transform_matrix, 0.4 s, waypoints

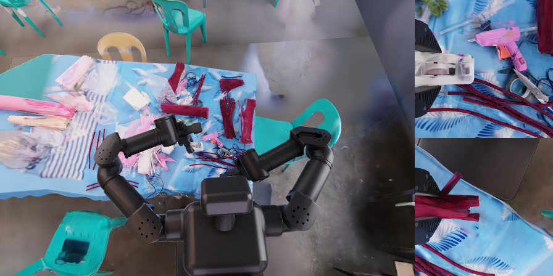R 212 -48 76, 6 27 -96, 92 36 16, 30. L 428 117 90, 2 -20 -98, -100 -9 0, 51. Camera -11 46 1232, 39 -2 -92, -7 -100 -1
right matrix: -0.394 0.917 0.058 0.212 0.890 0.365 0.274 -0.048 0.230 0.160 -0.960 0.076; gripper: 0.030
left matrix: 0.088 -0.996 0.016 0.428 -0.975 -0.090 -0.203 0.117 0.204 0.002 -0.979 0.090; gripper: 0.051

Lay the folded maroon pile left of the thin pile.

right matrix: -0.327 0.941 0.089 0.364 0.919 0.295 0.262 -0.071 0.220 0.167 -0.961 0.094; gripper: 0.000
left matrix: 0.079 -0.997 0.018 0.307 -0.976 -0.081 -0.201 0.195 0.202 -0.002 -0.979 0.093; gripper: 0.009
